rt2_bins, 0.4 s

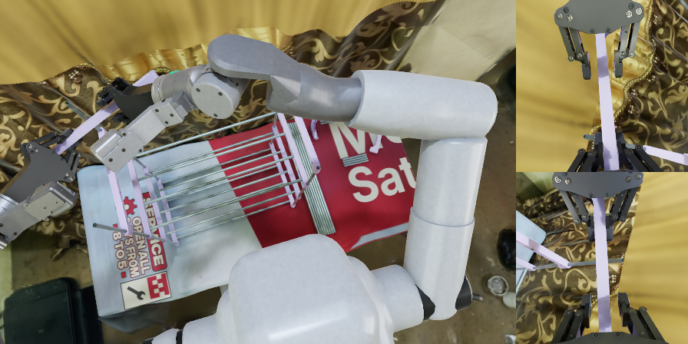R 423 223 675, 31 76 -57, 58 32 75, 30. L 398 303 657, 75 -57 -33, -58 -33 -74, 13. Camera 121 44 1231, 23 -6 -97, -25 -97 0

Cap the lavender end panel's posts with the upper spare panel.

0 111 103 159 130 130 129 147 128 128 128 128 128 128 255
